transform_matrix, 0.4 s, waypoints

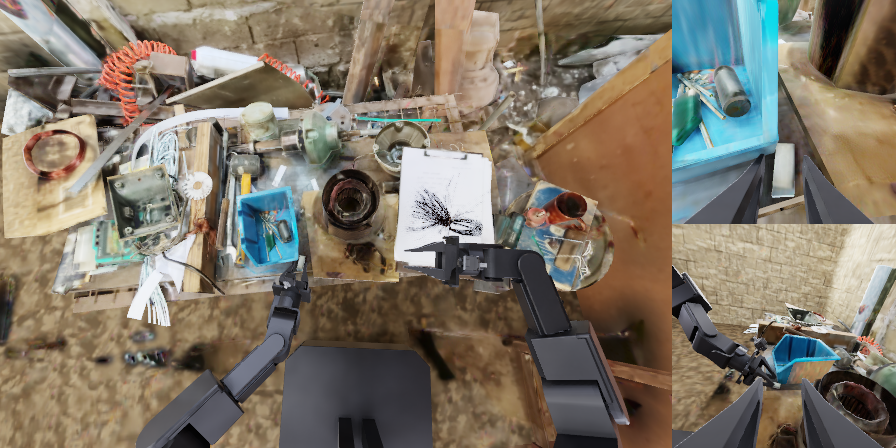R 469 -50 255, 0 100 -2, 98 0 17, 29. L 471 207 21, 91 -13 -39, -14 -99 0, 30. Camera 374 99 885, 25 1 -97, 4 -100 0
right matrix: -0.174 0.985 0.003 0.469 0.020 0.001 1.000 -0.050 0.985 0.174 -0.020 0.255; gripper: 0.029
left matrix: 0.387 -0.137 0.912 0.471 -0.052 -0.991 -0.127 0.207 0.921 0.002 -0.390 0.021; gripper: 0.030

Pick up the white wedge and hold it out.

right matrix: -0.174 0.985 0.003 0.469 0.021 0.001 1.000 -0.050 0.985 0.174 -0.020 0.254; gripper: 0.030
left matrix: 0.396 -0.134 0.908 0.466 -0.055 -0.991 -0.123 0.208 0.917 -0.001 -0.400 0.005; gripper: 0.031
